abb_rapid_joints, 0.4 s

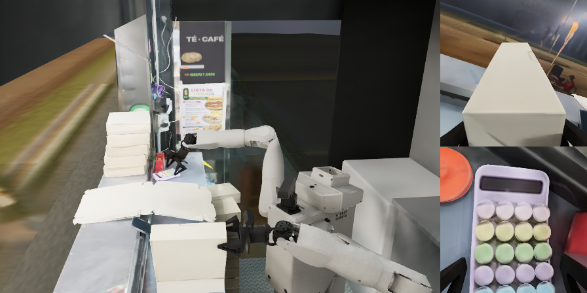R joints -36 -143 58 90 -82 -25 49, 269 -822 40, 58 -12 -81, 6 -98 19, 89. L joints -39 108 71 -115 136 13 -24, 592 220 258, 89 -45 0, -43 -84 34, 71. Torso joints -590. Base. Head -52 9. Camera 1193 1173 980, -50 -79 -34, -85 53 0
T_ROB_R: MoveAbsJ [-36.1,-143.1,58.4,90.2,-82.3,-25.0,49.4], vmax, fine, tool0;
T_ROB_R: g_MoveTo 88.6;
T_ROB_L: MoveAbsJ [-38.6,108.0,70.8,-115.4,136.4,13.1,-24.2], vmax, fine, tool0;
T_ROB_L: g_MoveTo 71.5;
Set_torso [-590.0];
Set_base [0.0,0.0,0.0];
Set_head [-52.1,9.1];

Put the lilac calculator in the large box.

T_ROB_R: MoveAbsJ [-36.3,-142.6,58.9,90.8,-82.3,-24.6,48.6], vmax, fine, tool0;
T_ROB_R: g_MoveTo 89.7;
T_ROB_L: g_MoveTo 71.9;
Set_head [-52.2,9.1];
